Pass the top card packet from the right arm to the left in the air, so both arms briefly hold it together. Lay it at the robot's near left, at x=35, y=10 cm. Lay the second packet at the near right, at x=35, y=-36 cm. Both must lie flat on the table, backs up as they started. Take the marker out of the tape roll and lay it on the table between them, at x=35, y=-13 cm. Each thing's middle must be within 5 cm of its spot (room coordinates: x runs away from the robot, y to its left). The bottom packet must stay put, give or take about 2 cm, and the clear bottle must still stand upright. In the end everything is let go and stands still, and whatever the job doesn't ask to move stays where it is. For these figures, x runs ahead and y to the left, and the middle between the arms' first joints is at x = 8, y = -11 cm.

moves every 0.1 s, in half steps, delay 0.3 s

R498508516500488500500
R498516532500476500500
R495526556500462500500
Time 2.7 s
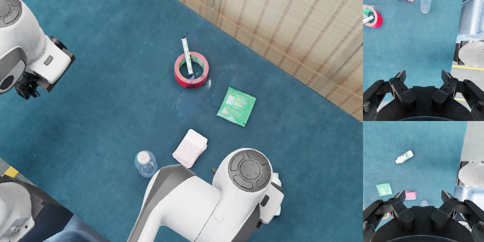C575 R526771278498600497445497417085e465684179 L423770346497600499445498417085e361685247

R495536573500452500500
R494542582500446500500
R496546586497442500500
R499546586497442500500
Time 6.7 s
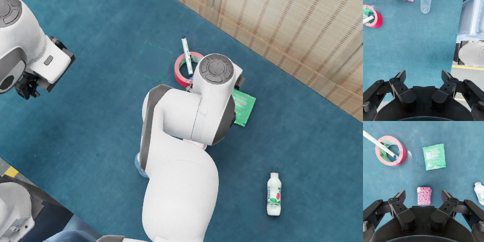C575 R519808335500600500583500444085e492683238 L423770346497600499445498417085e361685247

R496514493
R492530486
R487554477
R481570471
R478580468
R477582467
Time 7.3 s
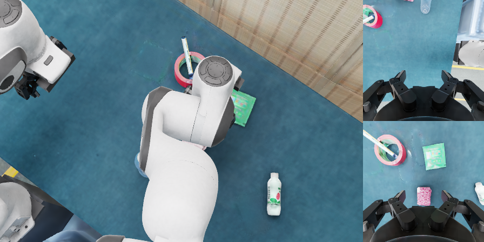C575 R518810334500600501583500444085e492683239 L423770346497600499445498417085e361685247

R477582467
R477576470
R482554478
R488546484500506500500
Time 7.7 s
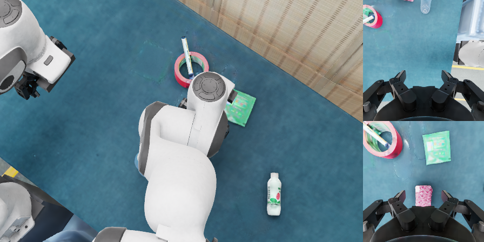C575 R515822329500600501584500445085e493685242 L423770346497600499445498417085e361685247

R490540490500508500500
R492538491500508500500
R492536491500508500500
R493528496499506499500
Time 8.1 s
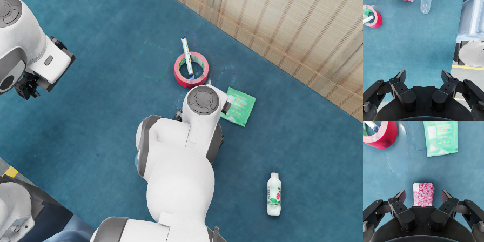C575 R513831325500600500584500446085e494687246 L423770346497600499445498417085e361685247

R494524497499506499500
R496522501500506500500
R499522501500506500500
R499522501500506500500
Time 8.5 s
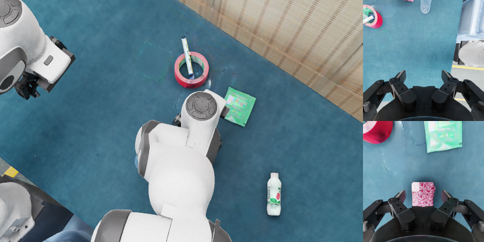C575 R512836324500600500584500445085e494688248 L423770346497600499445498417085e361685247

R499524501500506500500
R499518501500506500500
R499514501500506500500
R500508503500506500500
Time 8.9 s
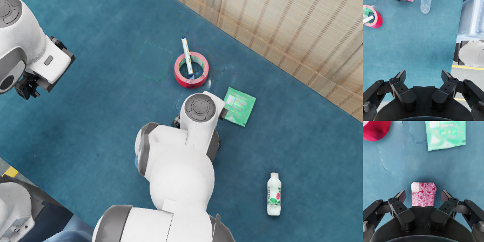C575 R512838324500600500584500445085e495689250 L423770346497600499445498417085e361685247

R500504503500506500500
R500502503500506500500
R500502503499506499500
R500502503499506499500
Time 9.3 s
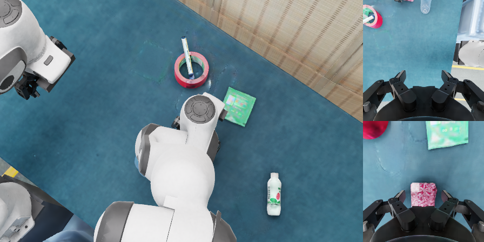C575 R512840323500600501584500445085e495690251 L423770346497600499445498417085e361685247

hold
hold
hold
R503500503
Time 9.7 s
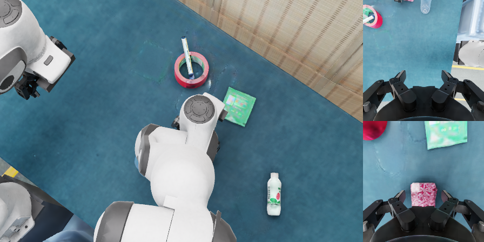C575 R511840323500600500582500443085e495690252 L423770346497600499445498417085e361685247

R503500503
hold
hold
hold
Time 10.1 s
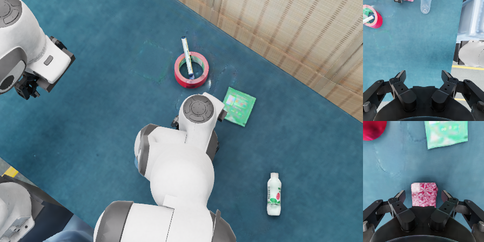C575 R511840324500600500582500443085e495690252 L423770346497600499445498417085e361685247

hold
hold
R501500499
R500502500
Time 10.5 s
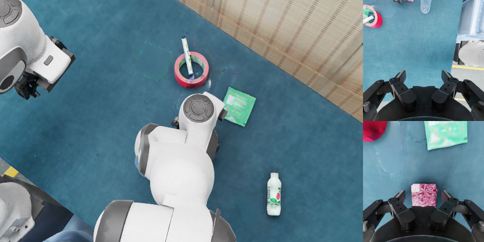C575 R511840324501600500582500443085e495691252 L423770346497600499445498417085e361685247

R500502500499500501460
R500502500499500501460
R499500499499500501460
R499500499499500501460
R499500499499500501460
R499500499499500501460
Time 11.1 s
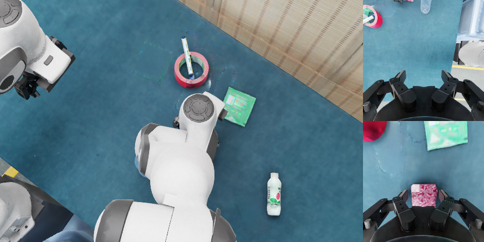C575 R512841324501600500582500443068e495691252 L423770346497600499445498417085e361685247

R499500499500500500460
R499500499500500500460
R499500499501500501460
hold
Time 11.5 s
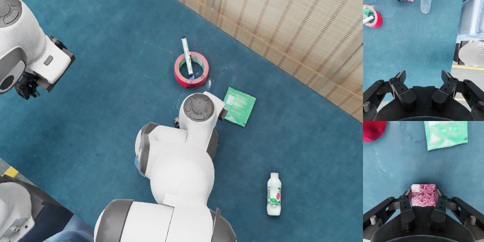C575 R512841324501600500582500443054e495691252 L423770346497600499445498417085e361685247

hold
hold
hold
hold
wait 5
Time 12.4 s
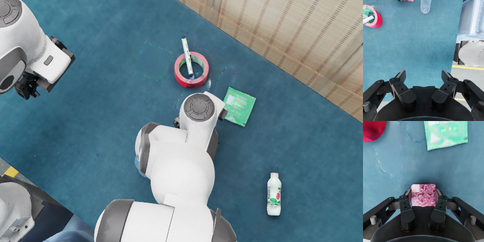C575 R512841324500600500582500442054e495691252 L423770346497600499445498417085e361685247

R497482500500502500490 L506514503497498494500
R496462501500508500490 L510526505493494490500
R485438511500522500490 L518544508491490484500
R477418516499538499490 L522560509488488478500
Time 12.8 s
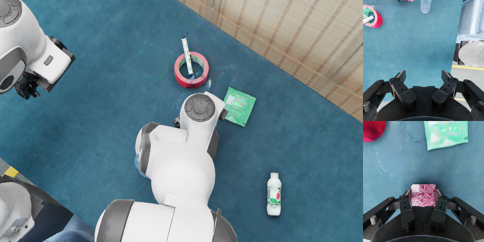C575 R512841324500600500582500443054e495691252 L423770346497600499445498417085e361684247

R462414530499548499490 L528572509487488477500
R448418541499552499490 L528576509485488475500
R436432549499554499490 L531576510484488474500
R432446550496556498490 L534576510485490473500
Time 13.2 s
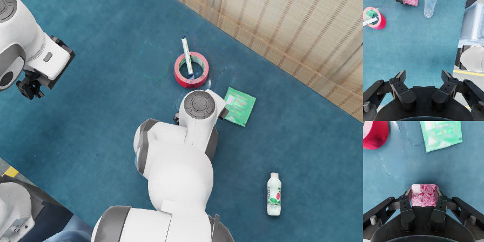C575 R510835326499600501576501434054e494689249 L425774347504600496449499414085e361683250

R430458549496558498490 L534576510487490471500
R429464547496558498490 L534576510488488473500
R428470543496558498490 L534576510488488473500
R425474540496558498490 L534576510488488473500
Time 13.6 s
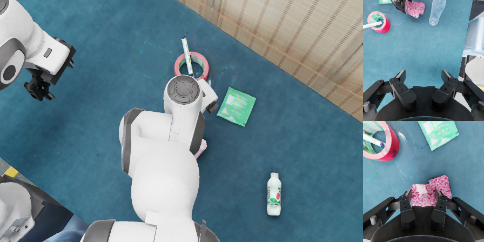C575 R501826332499600502557502418054e490686246 L428784349517598490455499411085e363681257

R424478539496558498490 L532576511490488474500
R421482538496558498490 L531576512490488474500
R420484537496558498490 L529576511491488476500
R420486537497558497490 L529576511491488476500
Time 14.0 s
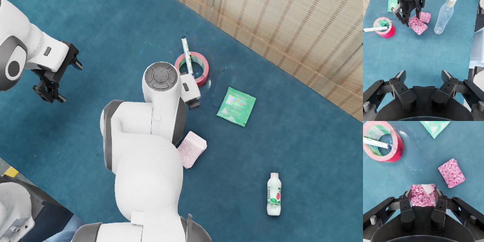C575 R489822338499600501532502405054e486686246 L433793350532594486461499408085e365679265

R420486534497558497490 L535574508494488476500
R421486533496558496490 L539572504494488476500
R447490525496542496490 L528556504496492484500
R458490526496536496490 L530552502498492489500
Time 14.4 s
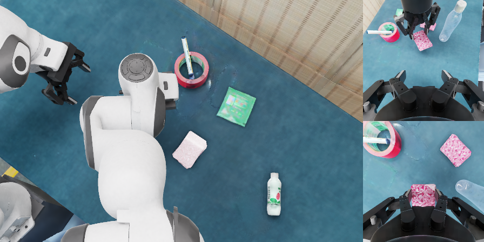C575 R476820342499600502506502400054e482687248 L438802351547587483468499405085e369677275

R470492523496534496490 L534546504498492489500
R481492521496528496490 L531536507499494490500
R488494517496518496490 L529538508500496492500
R497494514497512497490 L527536508500496494500
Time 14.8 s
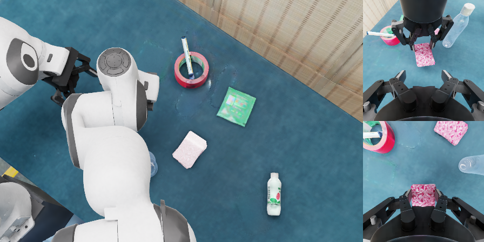C575 R465819345498600501486501401054e479688249 L442809350557581483473499404085e375677283

R502494511497510497490 L525532506
R504494510497508497490 L524530505500498497500
R503494509499506496490 L521526505
R503494509499506496490 L521524505
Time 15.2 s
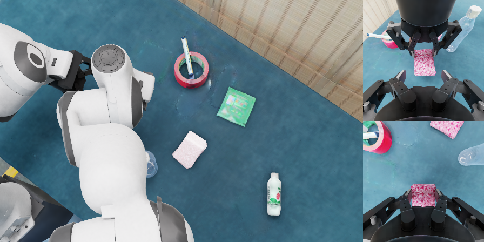C575 R463819346498600501479501402054e478688250 L447813350561577484476499403085e380677288

R500496508499504496490 L520524503
R500498506 L520524503
R501500504 L517522503
R504502502 L513518502
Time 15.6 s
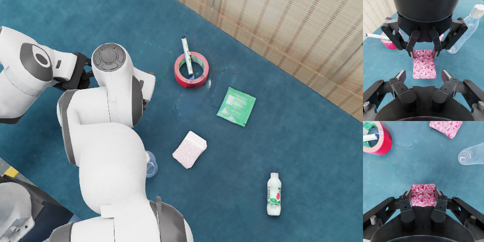C575 R463818346499600501477500403054e478689250 L449815350563576484477499403085e383678290

R506502500 L508514503
R504500499 L508512503
L508510503
L508510503
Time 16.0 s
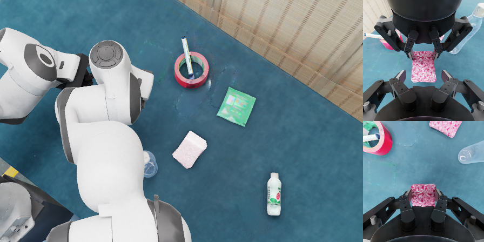C575 R463818347500600500476500403054e477689251 L451817350563576484477499403085e385678291

L506510503
L503510503
L500506503
hold
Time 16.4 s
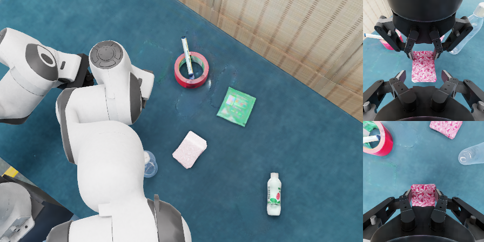C575 R463818347500600500476500403054e477689251 L451817350563576484476500403085e386678292

hold
hold
hold
hold
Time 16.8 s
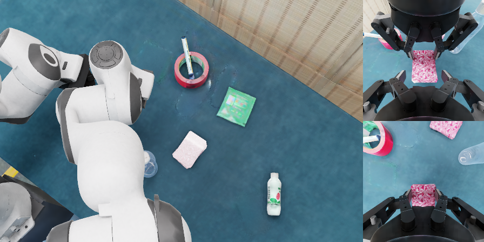C575 R463818347500600500476500403054e477689251 L452818350562577484476499403085e388679293

L500496497500500500489
L500494494500500500489
L500494494500500500460
L499494496500500500460
L499494496499498499460
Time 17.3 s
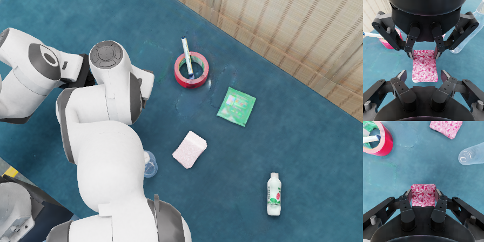C575 R463818347500600500476500403054e477689251 L452819350562577485476500403078e388679293

L499494496499498499460
L499494499500498497460
L499494499500498497460
L499494499501498499460
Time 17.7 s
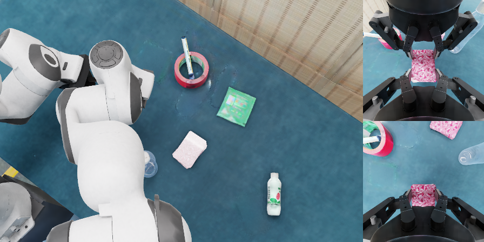C575 R463818347501600500476500403054e477689251 L452819350562577484476500403054e388679293

L499494499
L499496499
L500496497
R500502497 L500496497
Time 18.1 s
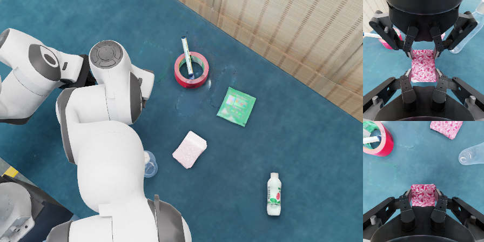C575 R463818348501600500476501403054e477689251 L452818350562577485476500403054e387679293

R500502497
hold
hold
R501504499
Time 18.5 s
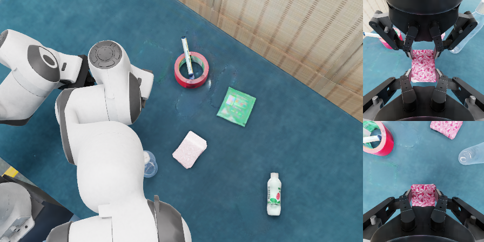C575 R463818347501600501476501403054e477689250 L451818350562577485477500403054e387679292

R501504499
R501504499
R501504499
R501504499
R501504499
R501504499
R501504499
R501504499
hold
R501504499499502501531
R501504499499502501531
R501502499500500500531
R500500503500498500524
R497494508501498499516 L494512497
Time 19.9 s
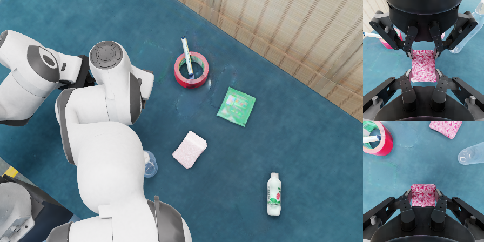C575 R463818347500600500476500403057e477689250 L451818350563577486477501403054e386678292

R497492511501498499507 L492518497
R497492511 L492518497
R498492513 L493516498
R500494508 L496512501
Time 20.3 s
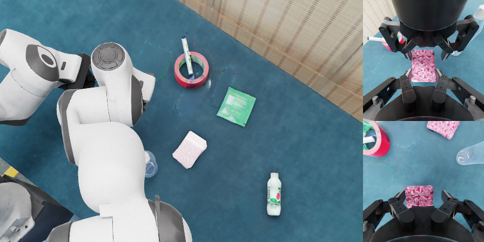C575 R463819346500600499475499403085e478689250 L452816350564576486477502403054e385678291

R500498506 L497508503
L498504504
L500500506
L503498506
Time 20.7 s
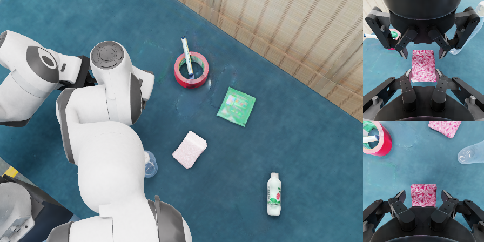C575 R463818347500600500475500403085e478689250 L452818349563576486477501403054e386678291

R520496495499492499500 L490500507500506500490
R537488490500486500500 L476502506500512500490
R564486481500472500500 L459508500500518500490
R586482472500460500500 L449510493499524499490
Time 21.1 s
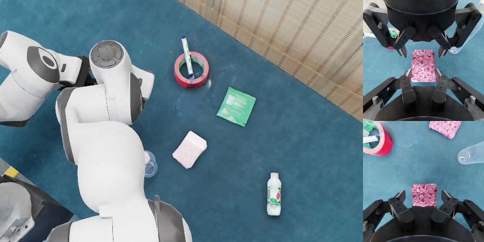C575 R463818347500600500476500403085e478689250 L451818349562577485477500403054e386678292

R598486461501452499500 L445514483496528498490
R598490449503448500500 L444518473496532498490
R591496442503448500500 L446522466496534498490
R587502441504446502500 L448526459496536498490
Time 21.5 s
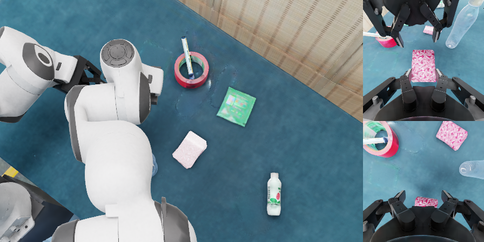C575 R471818347500600499491499400085e480688250 L446819349560577481469501405054e386679293

R581508440504446502500 L448526456496538498490
R578512440507446502500 L448528456496538498490
R574518439507446502500 L448528456496536498490
R571524436507446502500 L446526457496536498490
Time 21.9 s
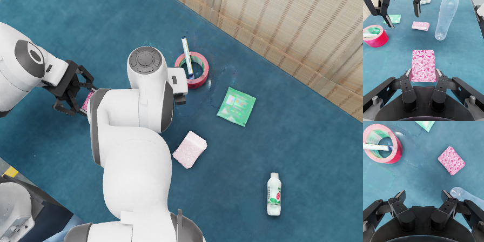C575 R485818340500600497519497402085e484687247 L439823346557577472454501411054e387679296

R567530434507446502500 L446528457496536498490
R564534437508446500500 L446528457496538498490
R559542440508446500500 L453536459496538498490
R553544445508448500500 L462540465496536498490
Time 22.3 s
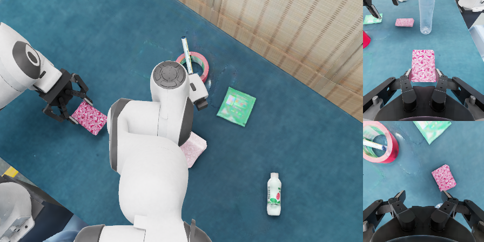C575 R497823333500600497546497411085e488686245 L432827340550578462439501421054e389680299

R537534457507462499500 L473532474496526498490
R526538470506468500500 L479530481494522500490
R516540479506470500500 L486524485494518500490
R513544485506472500500 L489522485494516500490
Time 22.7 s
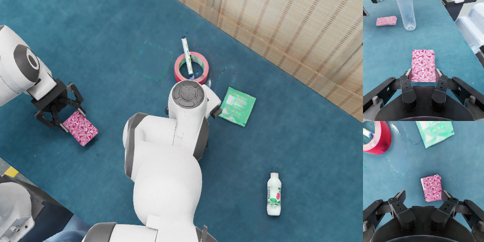C575 R506829325500600497568498426085e491686245 L426833335544578455427501432054e392682303

R513542488506476500500 L491518487494514500490
R510532490507484499500 L495512489496510498490
R507526493507490499500 L496510490496508498490
R504522496507494499500 L497508491496506498490
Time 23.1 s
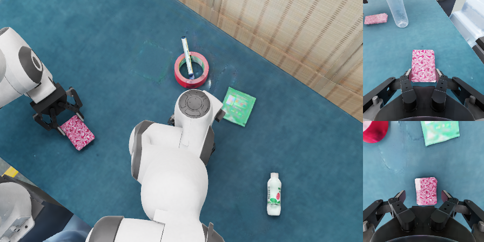C575 R509834322500600497578498438085e492687247 L423837334540578451422501437054e397684306

R503520494506496500500 L497510491496504498490
R504522496506498500500 L497510491
R504522496506498500500 L499512493
R506522497507500499500 L500510494
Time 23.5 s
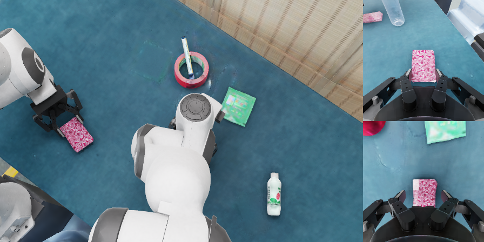C575 R509838321500600497582498443085e494689249 L422839333538578450420500440054e399685308

R506516497507500499500 L503508494
R504510499506500500500 L504504496
R506506497506500500500 L506502497
R506502500506500500500 L506500497
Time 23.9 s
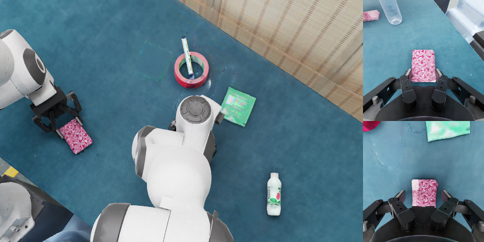C575 R509841321500600497582498443085e494690251 L422841332537578449419499441054e400686309

R506502500507502499500 L506498497
R506500500507502499500 L503498497
R503502497 L503498497
R500502494
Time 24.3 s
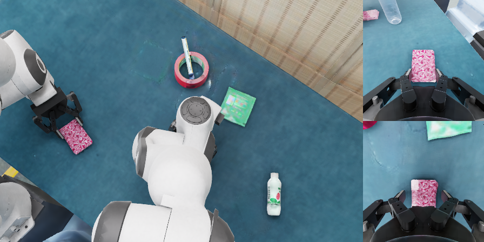C575 R509842321500600498583499444085e495690252 L422841332537578449419499441054e400687310

R499500496
hold
hold
hold
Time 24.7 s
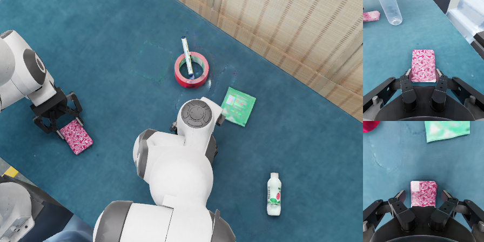C575 R510842321500600500582500443085e495690252 L422841332538577448419500441054e400687310

hold
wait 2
R500498500 L500500500500500500531
L500500500500500500531
R500500500500500500460 L500500500500500500531
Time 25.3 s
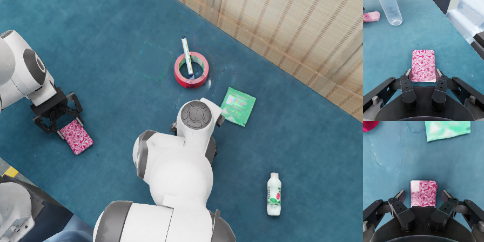C575 R510842321500600500582500443085e495690252 L422841332538577448419500441054e400687310

R500500500500500500460 L500500500500500500523
R500500500500500500460 L500500500500500500515
R500500500500500500460 L500500500500500500506
R500500500500500500460
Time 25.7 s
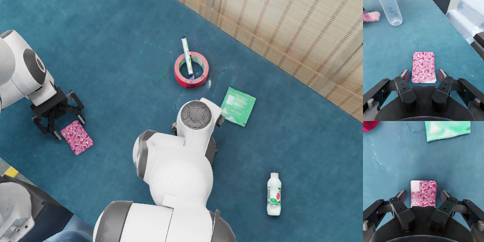C575 R510842321500600500582500443077e495690252 L422841332538577448419500441075e400687310

R500500500500500500460
R499500499500500500460
R499500499500500500460
R499500499500500500460
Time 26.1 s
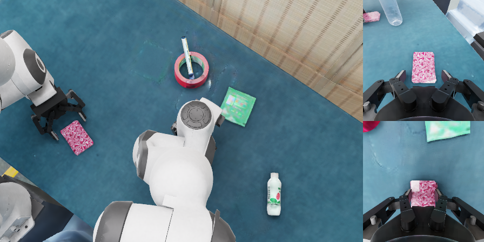C575 R510842321500600500582500443053e495690252 L422841332538577448419500441085e400687310

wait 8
L503480503
L506460503501502501500
R501486499 L519438515508504506500
R501472499 L532420522512506510500
R503460492 L550418533518508513500
